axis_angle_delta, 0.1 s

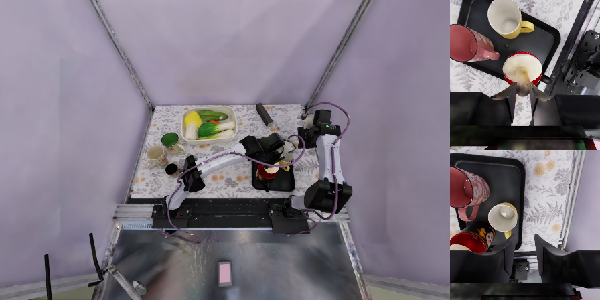R 286 -372 216, 47 -6 -88, 0 -100 7, 36. L 194 -196 205, 20 -57 -79, -94 -34 1, 24. Camera -181 11 972, 51 1 -86, 1 -100 -1

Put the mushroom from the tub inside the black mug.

right position: 0.0 0.0 0.0; rotation: -0.19 -0.98 0.08 0.1; gripper: 3.6
left position: 0.0 0.1 -0.4; rotation: 0.88 0.40 0.25 0.6; gripper: 1.4
